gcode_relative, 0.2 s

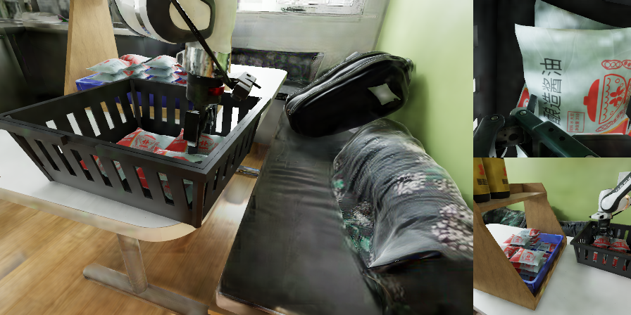R 582 -143 46, -11 6 -99, -87 -49 7, 87. Camera 248 -528 323, 67 54 -51, 65 -76 4

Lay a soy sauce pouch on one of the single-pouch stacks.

G91 G1 X0.3 Y0.3 Z0.3 A0.0 B0.0 C0.0 S83.6
